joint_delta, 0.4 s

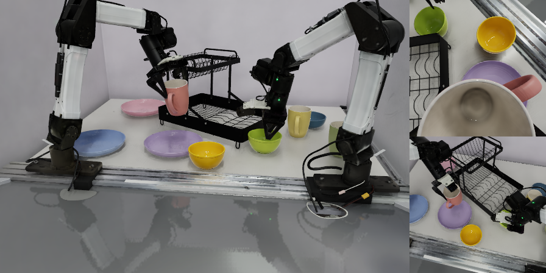R joints 48 85 53 -47 -1 -41, 187 -185 88, 12 16 -98, -99 0 -12, 36. L joints -34 106 96 -75 35 95, 248 119 197, -26 -50 -82, -78 61 -13, 81. Camera -853 -112 498, 92 11 -38, 12 -99 0

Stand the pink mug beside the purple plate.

R503503495503507507499 L598523477419517570460
